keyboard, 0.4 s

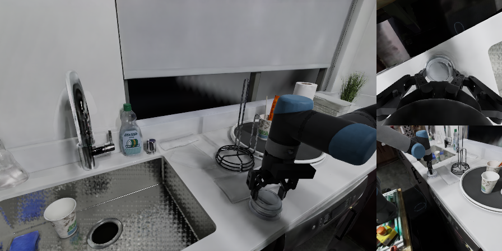R 253 408 411, 0 100 0, -100 0 -4, 71. Camera 459, 1 41 91, 100 -4 0

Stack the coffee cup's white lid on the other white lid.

> f8 z14
